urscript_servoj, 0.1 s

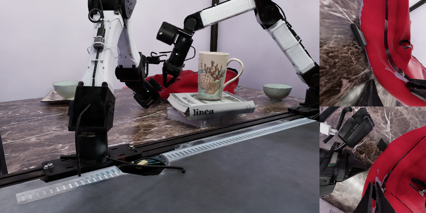R joints 50 129 110 -47 6 2, 375 -18 78, 34 23 -91, 68 -73 7, 9. L joints -39 126 65 24 20 -45, 379 18 12, 37 -74 -55, -24 -65 72, 0. Camera -552 563 269, 83 -49 -25, -51 -86 -1
servoj([0.8811, 2.2462, 1.9148, -0.8213, 0.1044, 0.0411]) # right
rq_move(232) # right
servoj([-0.6849, 2.1917, 1.1391, 0.4245, 0.3415, -0.7927]) # left
rq_move(255) # left

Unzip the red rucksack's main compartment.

servoj([0.8662, 2.2705, 1.9379, -0.9506, 0.0212, 0.1669]) # right
rq_move(255) # right
servoj([-0.6878, 2.1840, 1.1439, 0.4382, 0.3533, -0.7901]) # left
